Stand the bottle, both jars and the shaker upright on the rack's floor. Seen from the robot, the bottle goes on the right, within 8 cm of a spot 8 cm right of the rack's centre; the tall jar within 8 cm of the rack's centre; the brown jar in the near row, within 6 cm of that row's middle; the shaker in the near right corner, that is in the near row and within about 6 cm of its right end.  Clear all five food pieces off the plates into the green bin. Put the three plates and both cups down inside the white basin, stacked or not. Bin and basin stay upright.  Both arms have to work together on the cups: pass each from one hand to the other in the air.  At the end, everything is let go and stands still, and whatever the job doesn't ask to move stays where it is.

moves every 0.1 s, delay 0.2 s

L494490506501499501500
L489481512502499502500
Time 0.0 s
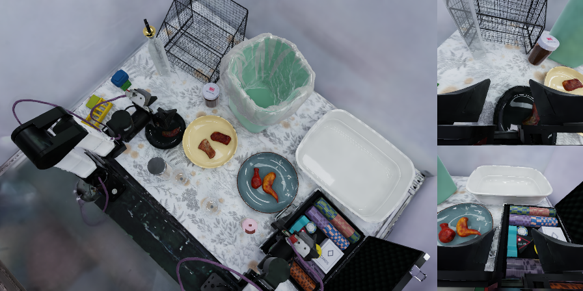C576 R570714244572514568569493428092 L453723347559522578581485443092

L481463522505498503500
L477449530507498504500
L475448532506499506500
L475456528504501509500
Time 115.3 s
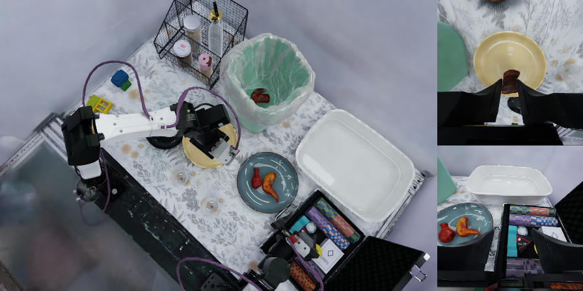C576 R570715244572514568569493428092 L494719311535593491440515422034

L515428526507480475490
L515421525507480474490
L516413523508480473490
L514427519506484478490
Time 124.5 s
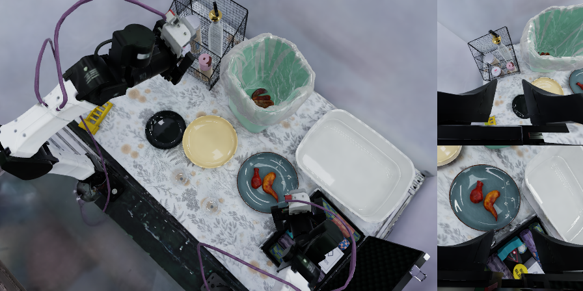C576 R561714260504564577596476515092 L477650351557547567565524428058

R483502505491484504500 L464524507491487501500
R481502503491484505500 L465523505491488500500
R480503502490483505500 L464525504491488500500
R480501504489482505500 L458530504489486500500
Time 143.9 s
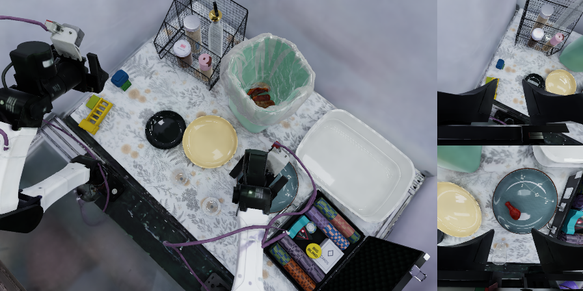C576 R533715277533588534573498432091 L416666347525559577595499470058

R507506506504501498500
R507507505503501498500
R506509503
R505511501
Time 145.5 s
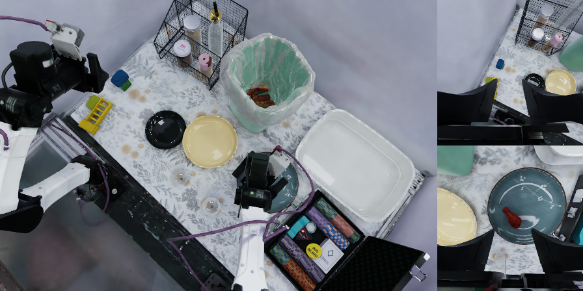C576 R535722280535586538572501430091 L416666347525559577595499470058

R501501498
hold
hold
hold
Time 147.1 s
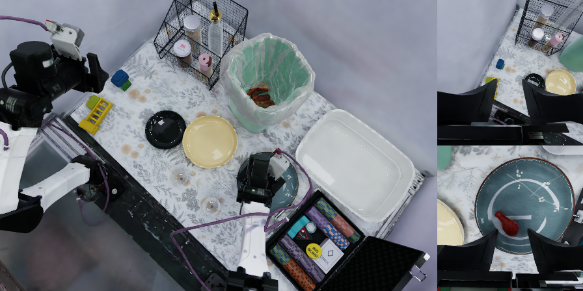C576 R538733279536587534571498430073 L416666347525559577595499470058

R501503506
R500501505
R500501503
R500502503
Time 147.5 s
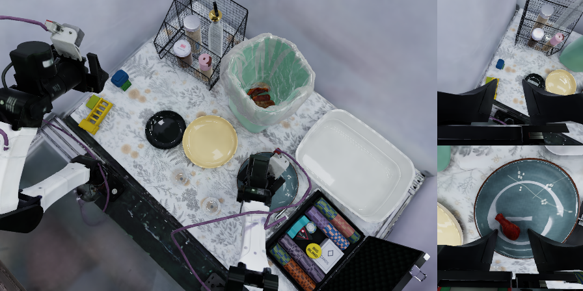C576 R538734280536586535571499430073 L416666347525559577595499470058

R500501502
R500501502
R500502501501500501460
R499501501500500501460
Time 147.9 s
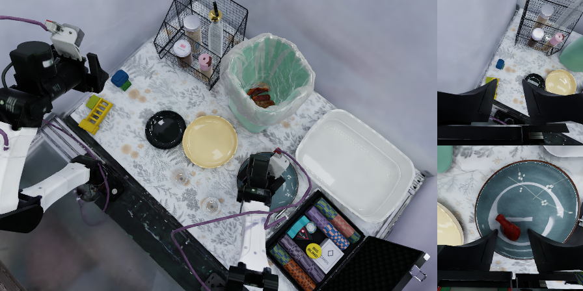C576 R538734281536586536571499430073 L416666347525559577595499470058

R499501500500500501460
R499500501500500501477
R499500500500500501478
R499500500500500501478
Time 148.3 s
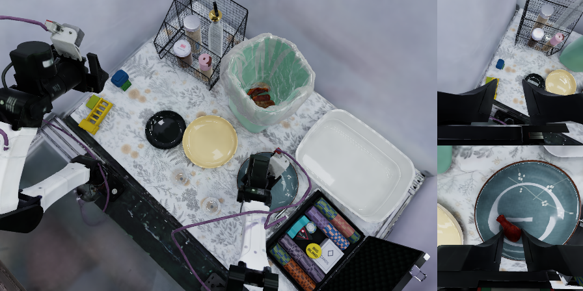C576 R539734281536586536571499430040 L416666347525559577595499470058

R499500500500500501478
R499489500
R499478500
R496457506504497498490
R493437513509494496490
R489418524516490493490
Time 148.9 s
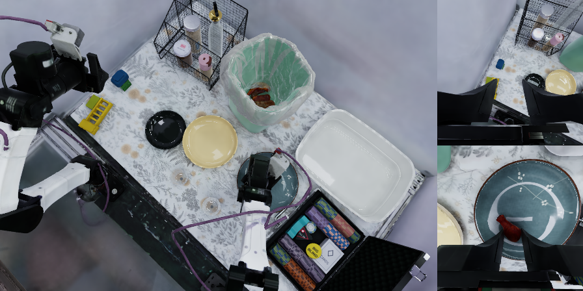C576 R538733280536587534571498430040 L416666347525559577595499470058

R490429521515492494490
R486428525517489492490
R484431524517488491490
R483424528519486489490
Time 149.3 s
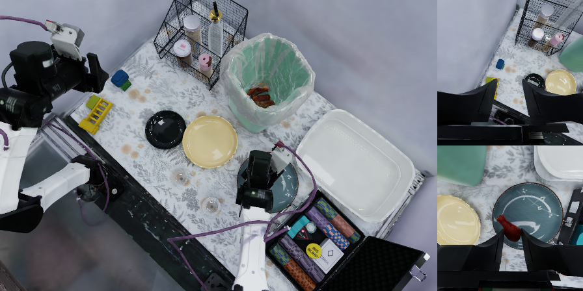C576 R537715286537580548576505435040 L416666347525559577595499470058

R486433524518489491490
R487424527521489490490
R487419529523488489490
R489432526519490491490
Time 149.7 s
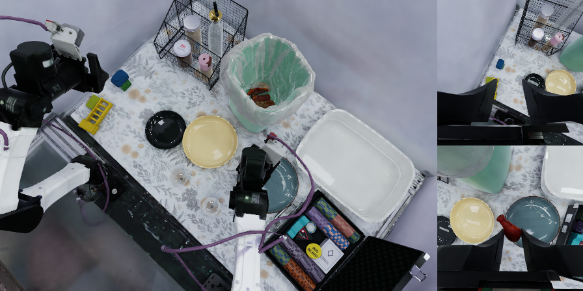C576 R532702292535571561583507444040 L416666347525559577595499470058

R488421531523489490490
R488415533525488490490
R489427527521490491490
R490418531524488491490
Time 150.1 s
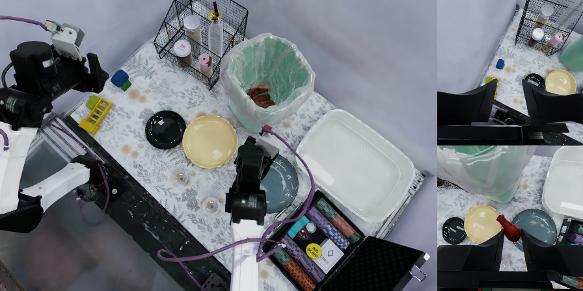C576 R530688299534560572588507452040 L416666347525559577595499470058

R490414534524487491490
R492426528521489492490
R496424537522488492490
R500433544521488491490
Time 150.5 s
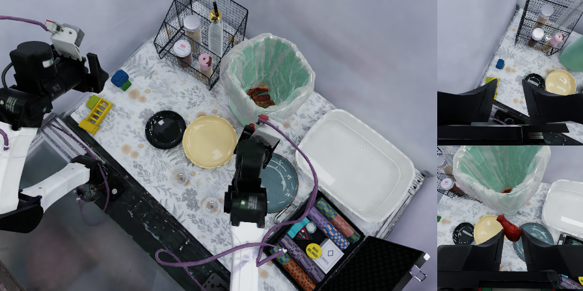C576 R528670307531545584592508462039 L416666347525559577595499470058

R504446552518489492490
R507456553517490493490
R508464550516492494490
R504469536513493495490
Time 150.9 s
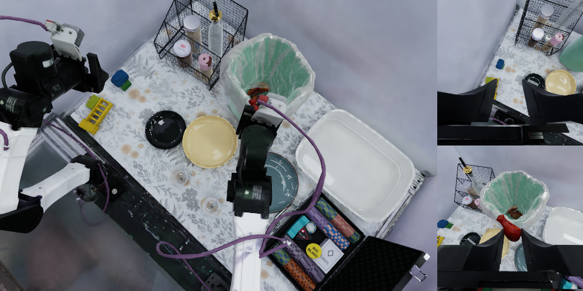C576 R529659320525533591596507471039 L416666347525559577595499470058

R503471536513494496490
R504471537513494496490
R507471544514495496490
R506475536512496496490
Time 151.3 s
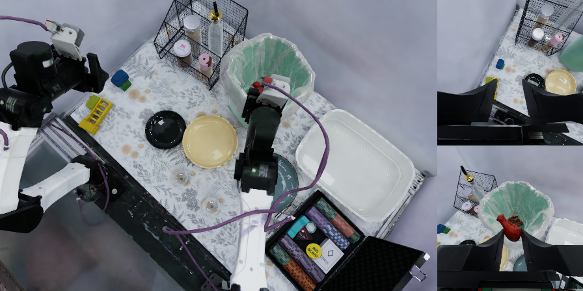C576 R532660332521528594597506476039 L416666347525559577595499470058

R506482535510496496490
R505483535510496497490
R506480540512496496490
R506491537511497497490
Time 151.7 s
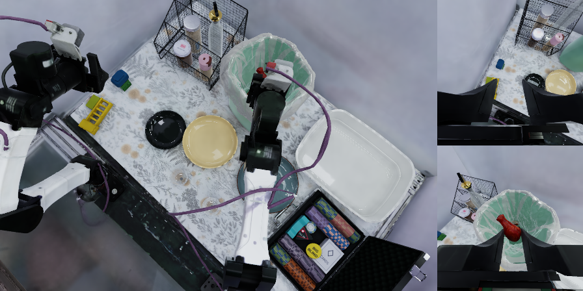C576 R535662344520525595597505478039 L416666347525559577595499470058

R504499530509497497490
R502499523508498498490
R500487516509498497490
R499478513510498497490
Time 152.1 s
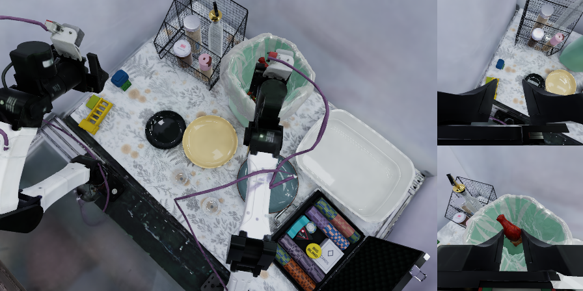C576 R537671353519524595598505479039 L416666347525559577595499470058

R499473512511498497490
R499473512511498497490
R499478512510498498490
R499482510509499498490
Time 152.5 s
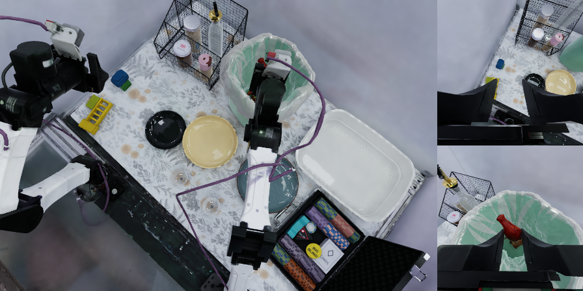C576 R537673356519523596598504480039 L416666347525559577595499470058

R499481509509499498490
R499479509509499498490
R499478509509498498490
R498479509508498498490
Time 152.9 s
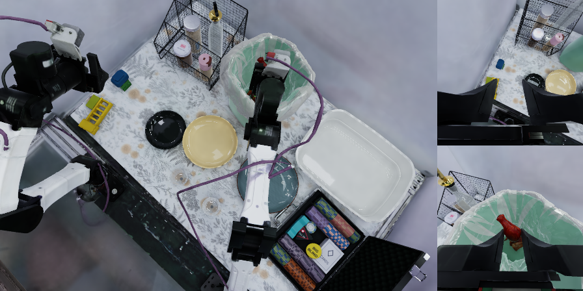C576 R538676358518522596598504480039 L416666347525559577595499470058

R498477507508498498490
R498474505509499498490
R498471504509499498490
R498470504509499498490
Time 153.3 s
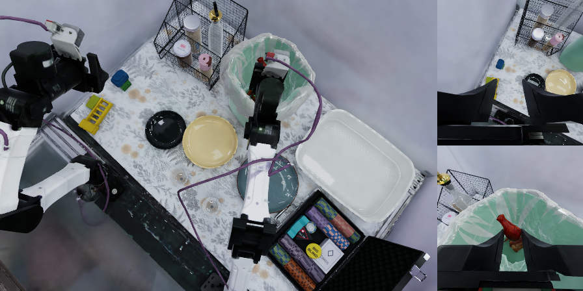C576 R538679359518523596598504480039 L416666347525559577595499470058

R498472503508499498490
R497472503508498498490
R497474503507499498490
R498477502506499498490
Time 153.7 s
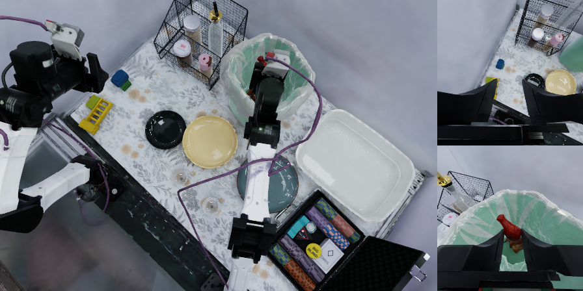C576 R538677360518521596598504480039 L416666347525559577595499470058

R498483501504499499490
R498492499
R498497499
R499499498
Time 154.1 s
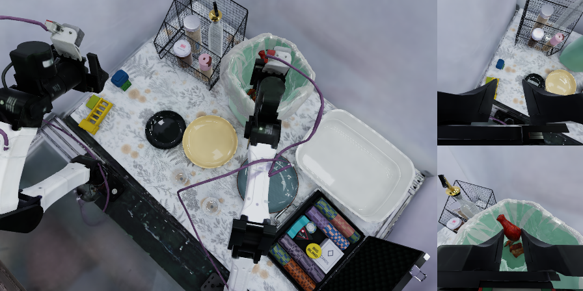C576 R538672360518515597598504481039 L416666347525559577595499470058

R499499498
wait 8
R500499499500500500526
R500500499500500500526
R499490493500500500523
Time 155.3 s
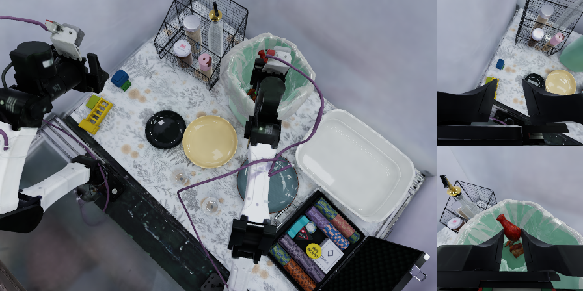C576 R538672360518515597598504482041 L416666347525559577595499470058

R498481487
R493470478498500500500
R489461471497500499500
R478474470493499497488
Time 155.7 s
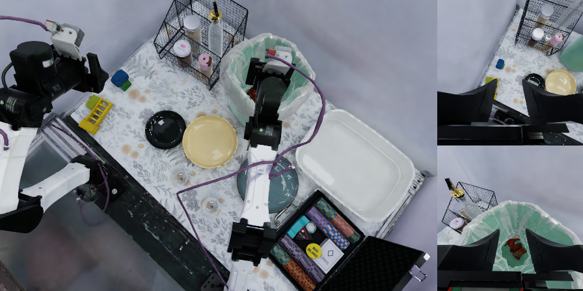C576 R537666357518514597598504482064 L416666347525559577595499470058

R468492472489498495488
R459514477485497494491
R454531482481497493488
R456539483479498492488
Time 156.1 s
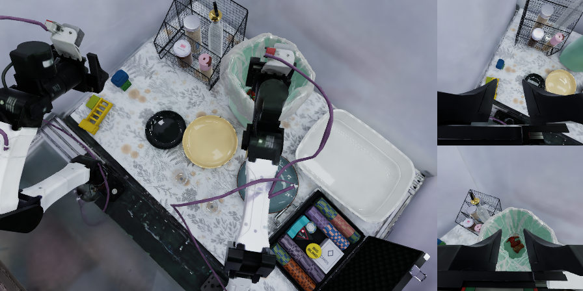C576 R530650347516514598599501484053 L416666347525559577595499470058

R461537481479500491491
R476529484484501493500
R477525483486501492492
R476523481487501492492
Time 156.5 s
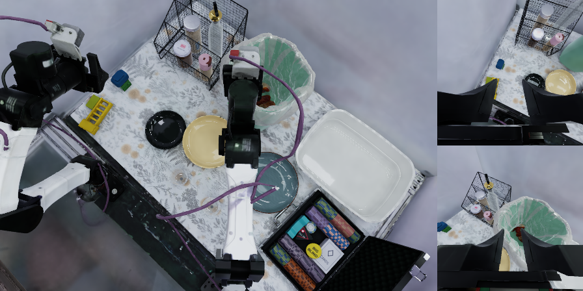C576 R514658343512529595599492490041 L416666347525559577595499470058

R471526479485501490494
R475525484487500492500
R475531484487500492500
R478535483486501492500
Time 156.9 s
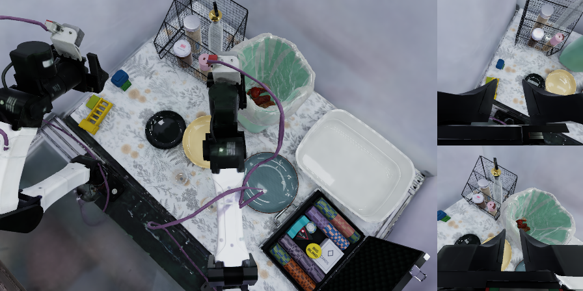C576 R505660338512537592599484494034 L416666347525559577595499470058

R476539480485501491500
R481531485488501492500
R478534484488500492500
R480537484488500492500
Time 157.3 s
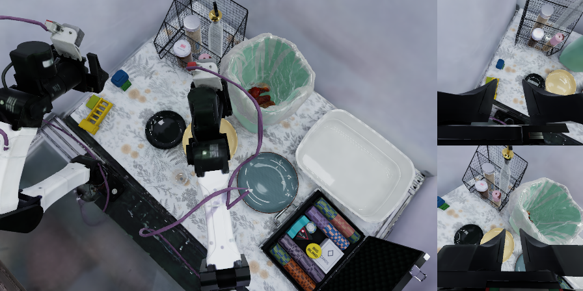C576 R497668333512545588598478498034 L416666347525559577595499470058

R479543481486501491500
R484536485489501492500
R482537485489500492500
R483540484489500492500
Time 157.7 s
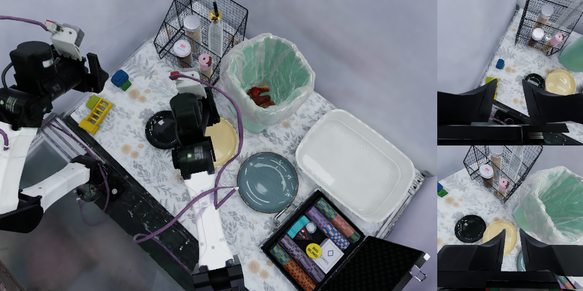C576 R490675328513553584596473503034 L416666347525559577595499470058

R480544482487501491500
R484536485490501492500
R482536485490501492500
R483544485489501492500
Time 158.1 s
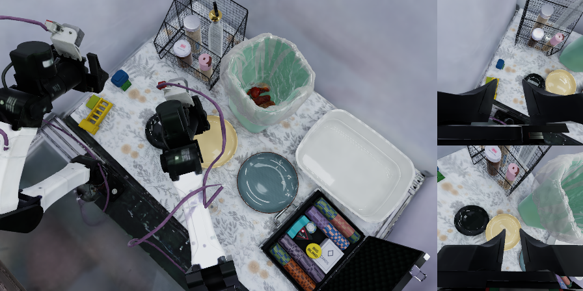C576 R483682324513558580594468508034 L416666347525559577595499470058

R482552482487501491500
R486547486488502492500
R483551485488502492500
R483555485487502492500
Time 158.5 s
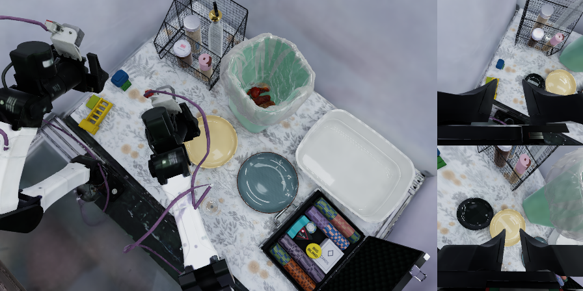C576 R476688319514562577592464513034 L416666347525559577595499470058

R480564483485502491500
R485560485486503491500
R485563484486503491500
R487561483486503491500
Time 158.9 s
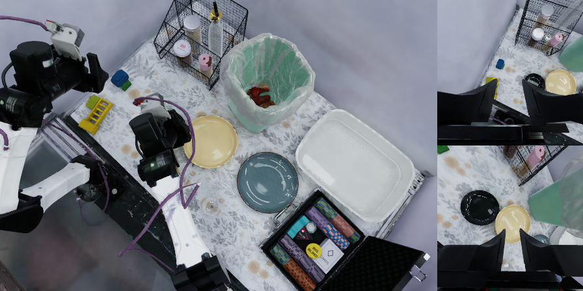C576 R469695316514566573590461518034 L416666347525559577595499470058

R487561483487503491500
R489557484488503491500
R496555487489503492500
R503551490491504493500
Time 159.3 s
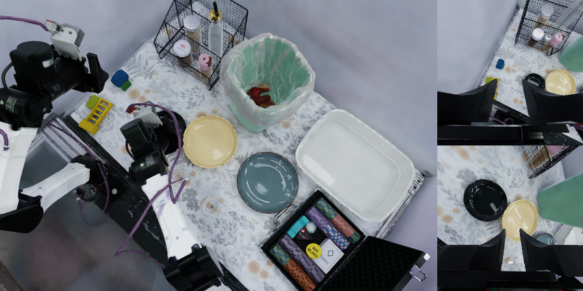C576 R464705312516571569588459522034 L416666347525559577595499470058

R508549493493505493500
R508547496494505494500
R506543499495504495500
R505540501496504495500
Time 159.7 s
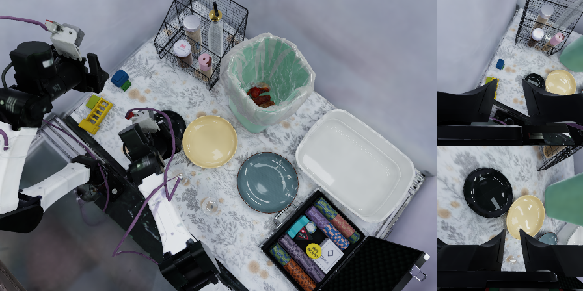C576 R464712310518574565587457525034 L416666347525559577595499470058

R505538501497504496500
R506538500496504496500
R507539499496504495500
R506536500496504495500
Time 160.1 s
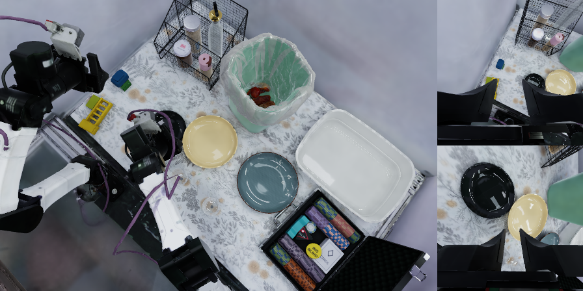C576 R464715310518574565587457525034 L416666347525559577595499470058

R506533500496504496500
R506531500496504496500
R507529499497504496500
R506529499497504496500
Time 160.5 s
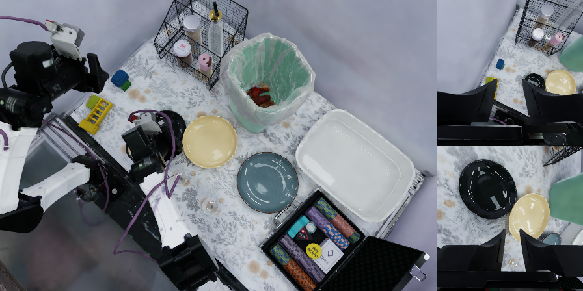C576 R464717310518574564587457525034 L416666347525559577595499470058

R506529499497504496500
R506526499497504496500
R505519498497503497500
R503508499
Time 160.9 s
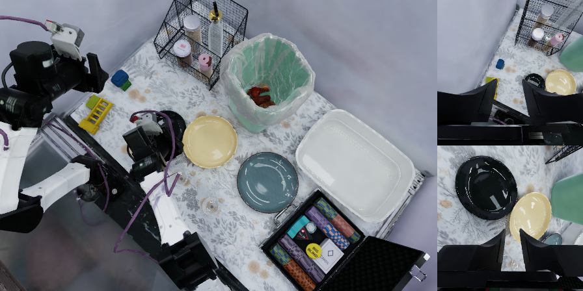C576 R464722310521575562586455524034 L416666347525559577595499470058

R501498500
R500495500
R500496500
R500496500
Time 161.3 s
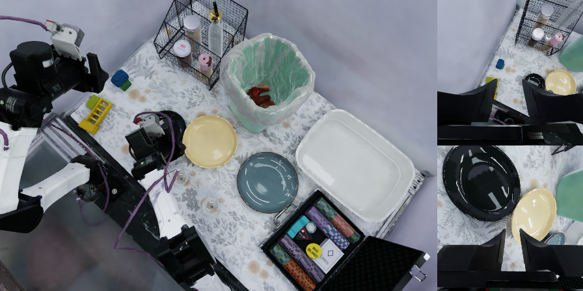C576 R465725309524576561586454523034 L416666347525559577595499470058

R500496500
R499496500
R499496500
R499496500
R500496500
R500496500
R499496501
R499496501
R499496501
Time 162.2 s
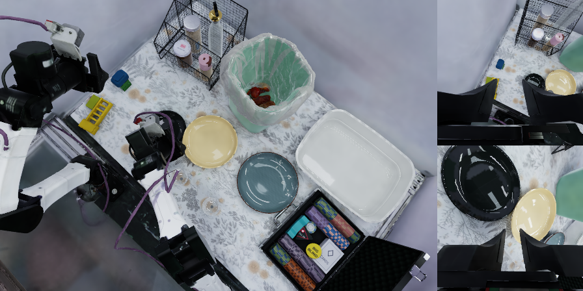C576 R466725309524576561586454524034 L416666347525559577595499470058

R499496501
R503505502
R507514503
R508520504
R510525503
R508522503
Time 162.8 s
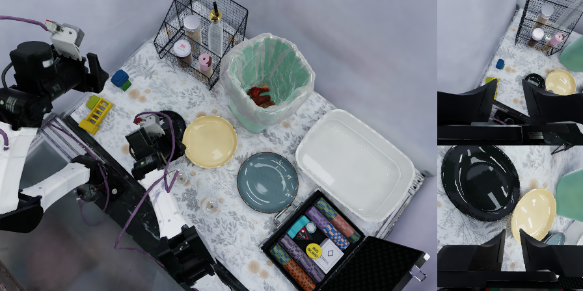C576 R466727310524576561586454523034 L416666347525559577595499470058

R505520503
R503518502500497500493
R504518501500497500493
R505518500499497500490
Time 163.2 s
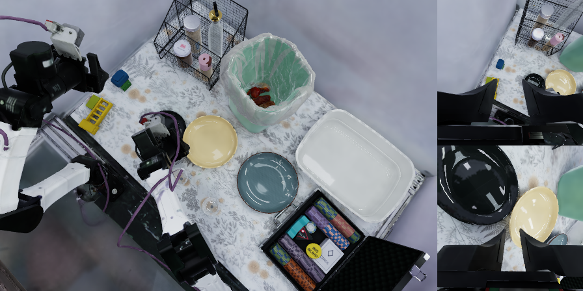C576 R468729311524575562586454521032 L416666347525559577595499470058

R506517500499498500495
R504514501
R502513500
R500512498
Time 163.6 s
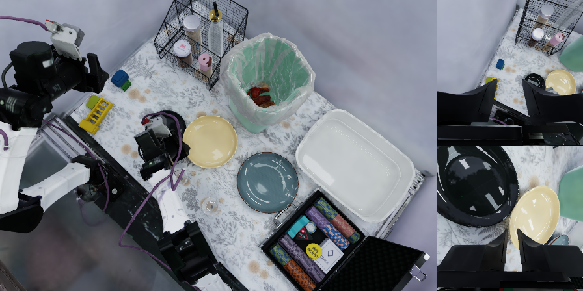C576 R470731311524574562586454521023 L416666347525559577595499470058

R500513497498498500500
R499514496498498500486
R497513496498498500486
R497510498498498500482
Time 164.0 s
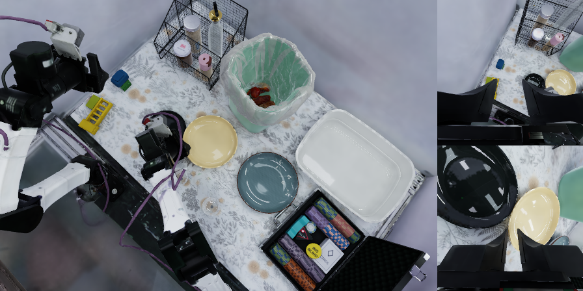C576 R470732311524574562586454521019 L416666347525559577595499470058

R497507499499498500491
R498507499499499500495
R498507499
R498507499
